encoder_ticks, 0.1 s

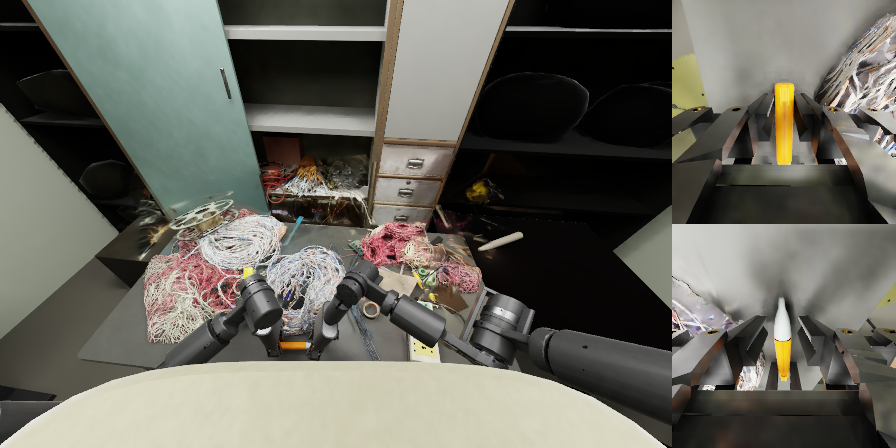R joints -54 105 35 -58 32 77 144, 384 76 26, 1 31 -95, -100 2 0, 34. L joints -99 -99 143 -97 -2 110 -144, 386 177 20, -1 -1 -100, 100 -1 -1, 21. Torso joints 185. Base. Camera 115 -1 800, 73 0 -68, 0 -100 0
1437,3246,2451,1386,2406,2920,3686,34,924,919,3679,942,2021,3296,408,21,185,0,0,2048

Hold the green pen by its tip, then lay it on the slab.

1435,3243,2452,1386,2406,2918,3684,37,924,919,3679,942,2021,3296,408,15,185,0,0,2048
